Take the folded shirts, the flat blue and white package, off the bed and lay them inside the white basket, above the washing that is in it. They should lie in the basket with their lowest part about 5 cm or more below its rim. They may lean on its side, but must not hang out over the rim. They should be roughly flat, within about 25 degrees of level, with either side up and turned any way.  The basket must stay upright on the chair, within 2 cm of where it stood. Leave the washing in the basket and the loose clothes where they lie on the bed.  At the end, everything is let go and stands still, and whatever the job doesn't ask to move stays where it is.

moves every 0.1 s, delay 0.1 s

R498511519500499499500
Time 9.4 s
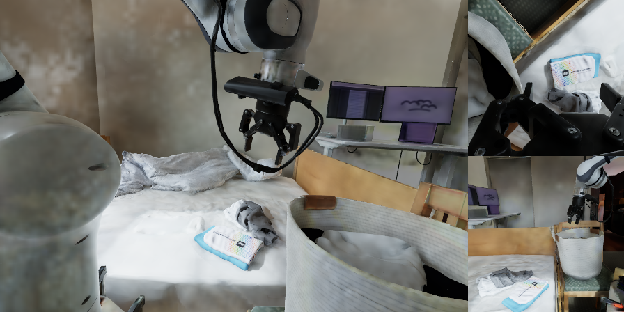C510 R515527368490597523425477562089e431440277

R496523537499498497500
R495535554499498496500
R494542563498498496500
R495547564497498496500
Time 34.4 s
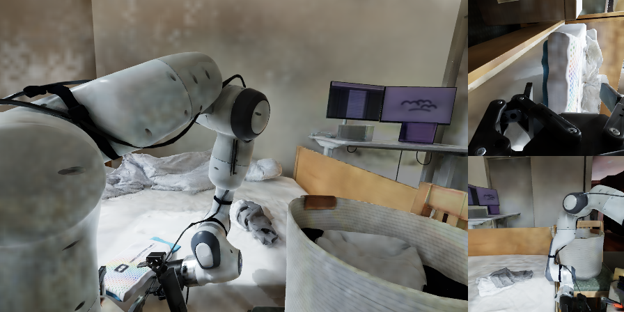C510 R422637390407533513468406512089e490496364

R465502508
R469501506
R473500503
R482499501
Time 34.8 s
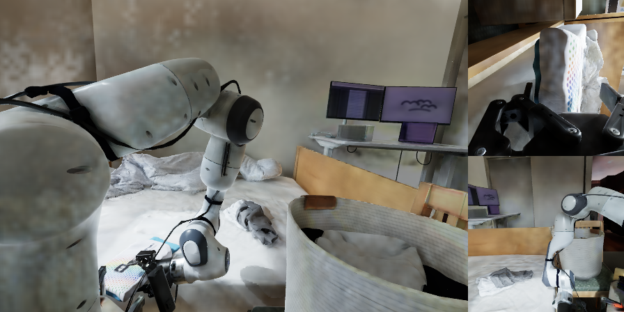C510 R413637393407533513468406511089e487498367

R490499499
R499496498500500499488
R504493497500501499488
R507486497500501499474
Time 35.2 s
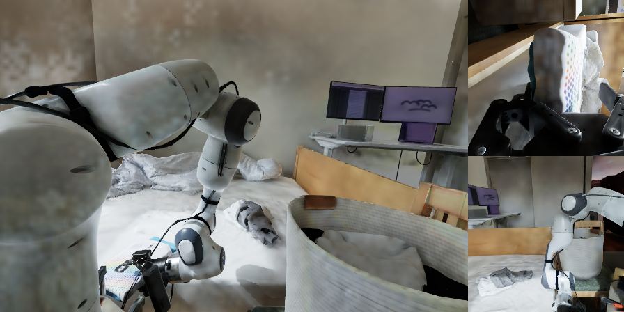C510 R411637393407533512468406511076e487498367

R509479496500500499484
R509473496500500499466
R507469496500500499477
R505469496500499500462
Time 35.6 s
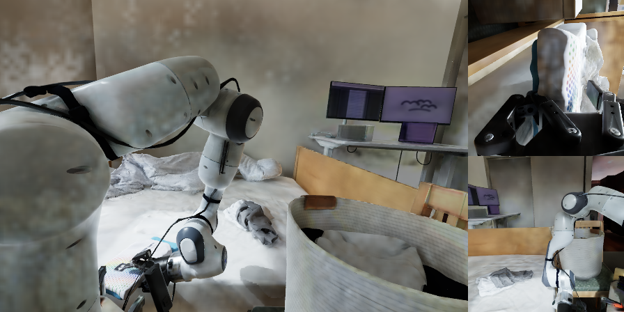C510 R414635393407534514467406511054e487495366

R502471496499499500469
R500475496499499501460
R498477497499499501466
R499480497498500500474
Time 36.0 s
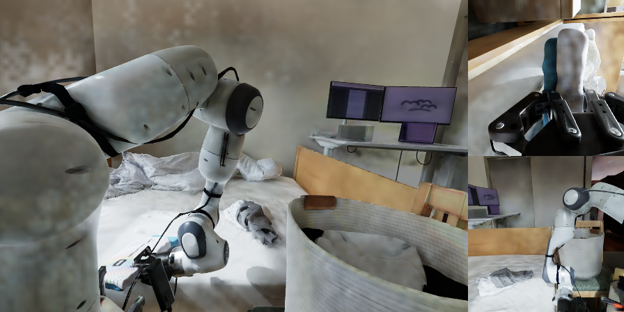C510 R415631393407534514467406510025e487491365

R499481496498500500475
R499473496498500500476
R499465497498500501476
R500452497
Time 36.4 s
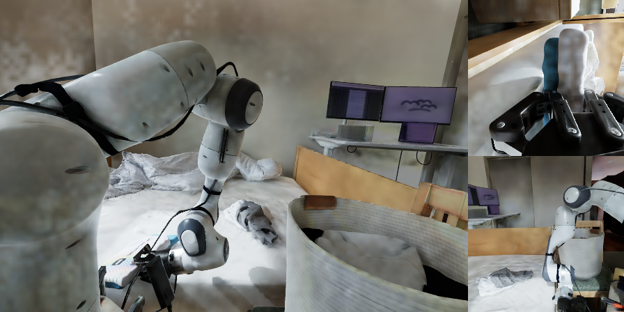C510 R414628392407535513467406510024e486487364

R499440499
R498429499
R498421498
R498435496
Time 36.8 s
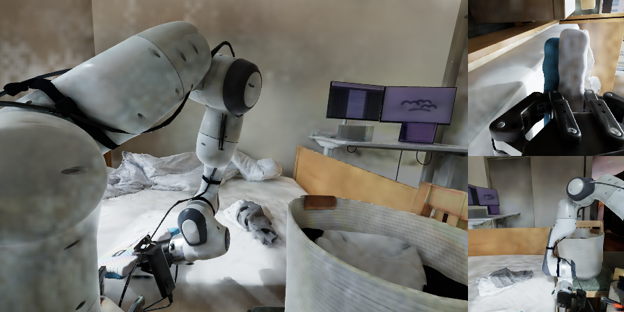C510 R415617393407534513467406510023e483478360

R497452495
R497468494
R495478495
R495482496498501503490
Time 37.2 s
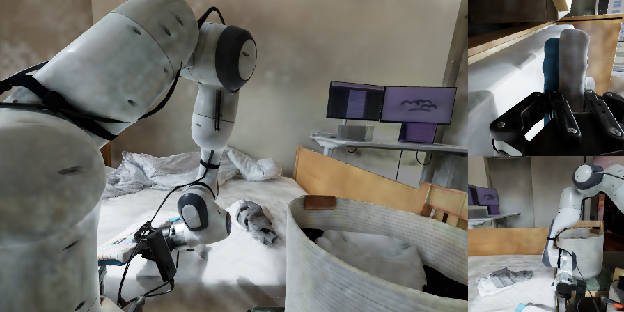C510 R416609393408536513465407510023e480469356

R495483498498501503490
R497484500
R499487501
R500492501
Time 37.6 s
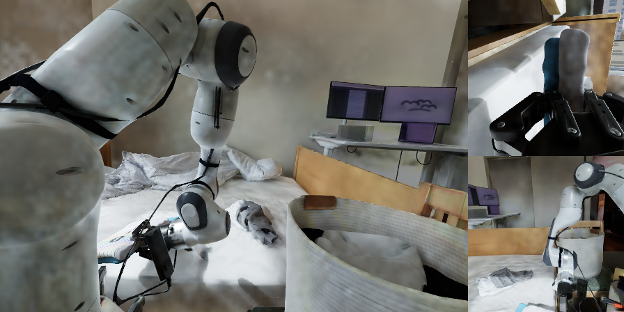C510 R414606392407534513468406512023e479468355

R500496500
hold
hold
R500503501
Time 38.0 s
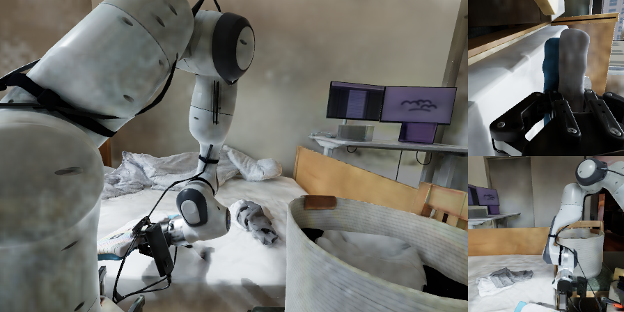C510 R414604392407534513467406512023e479465353

R500503501
R500503501
R500503501
R500503501
R500503501
R500503501
R500503501
R511484509500505498490
R523465517499510496490
R533447523498514494490
R538432523498515493490
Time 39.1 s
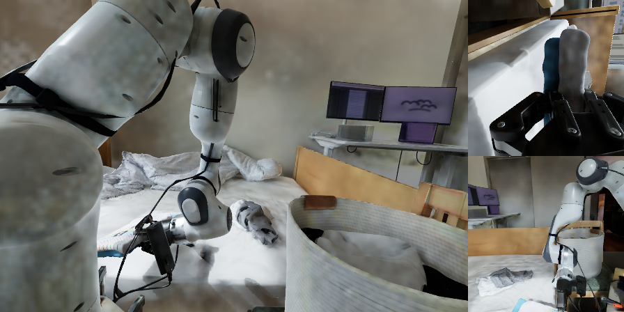C510 R419600397408535520468407515023e476461349

R539425520497515491490
R537423516497516491490
R535425514496516490490
R534426513496516491490
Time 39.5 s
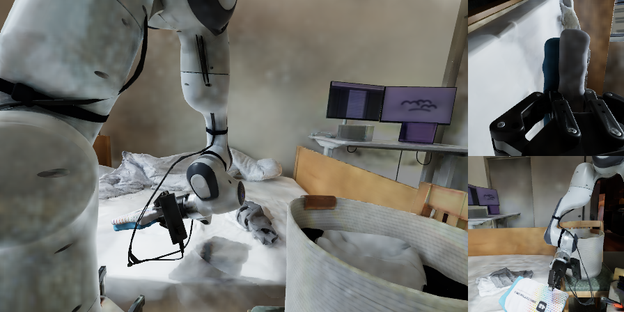C510 R431581406415540534466409523023e465448336

R536428511496517491490
R538429510497518491490
R541431507497519491490
R543431505497520491490
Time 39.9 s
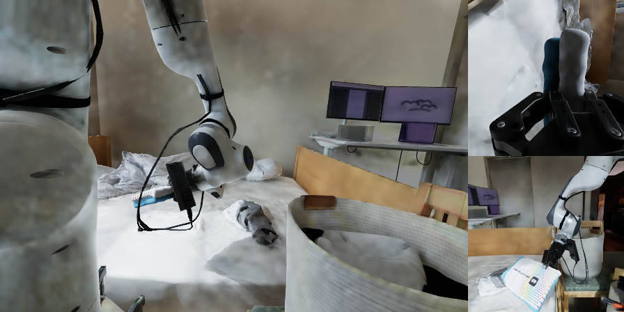C510 R443562413425548545463413532023e449438320

R547433500497521491490
R549434497497522490490
R553438491496523490490
R556442486496524489490
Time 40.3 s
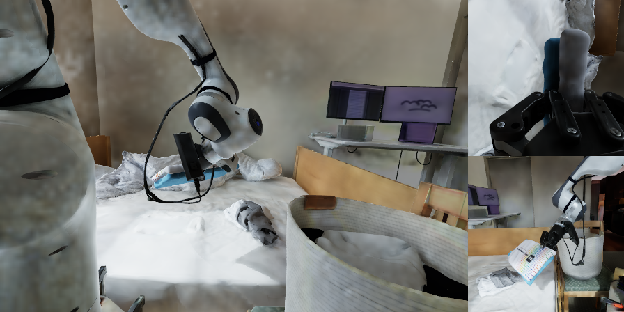C510 R456544415438553558466416541023e433436306

R560448478495525490490
R562451473495526491490
R564457467496526494490
R565461463497527496490
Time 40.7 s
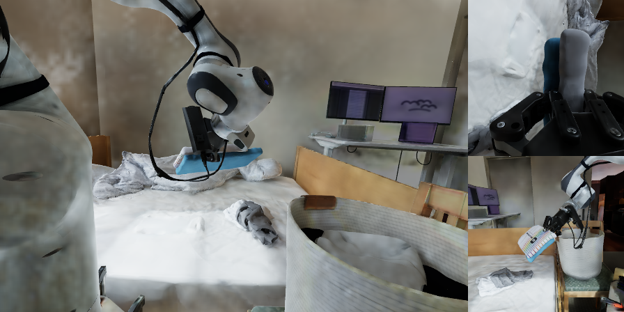C510 R474529410456559568472419552023e420438297

R564467458498527498490
R564472454498526499490
R562477450497525499490
R561480447497525500490
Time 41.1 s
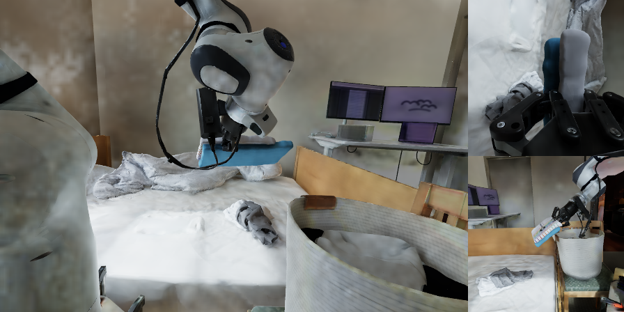C510 R492521399473560576487420558023e412441293

R559484445498524500490
R558486443498523500490
R556490441498522500490
R555493440498521500490
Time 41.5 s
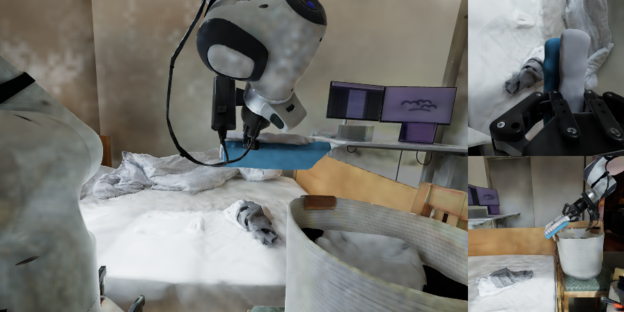C510 R509518383489560579502421561023e408443293

R554494440498521500490
R554495439497521500490
R555495439497521500490
R557495439497520500490
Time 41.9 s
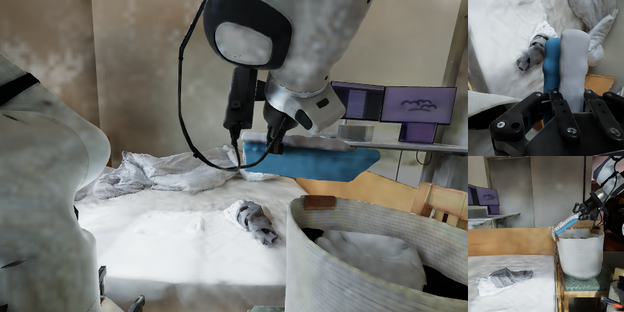C510 R523518366503560580516421559023e408443295

R559495440497520500490
R562496439497520501490
R558497445497518501490
R553498450496516501490
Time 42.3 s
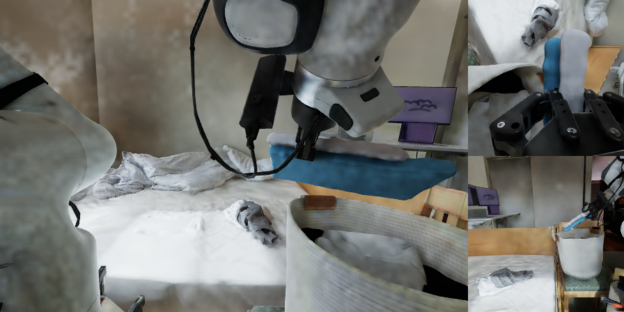C510 R537517349517561578528421555023e411441297

R544498460496512501490
R537497467496510500490
R527496478497507500490
R520496485497505499490
